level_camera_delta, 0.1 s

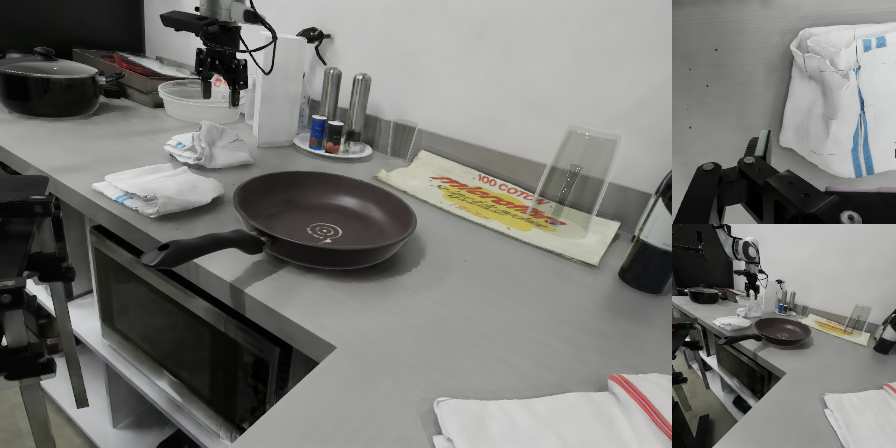R -226 205 950, 0 100 1, -78 -1 62, 89. Camera 343, 6 43 90, 99 -14 0

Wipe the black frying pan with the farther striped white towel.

R497457492499498500500
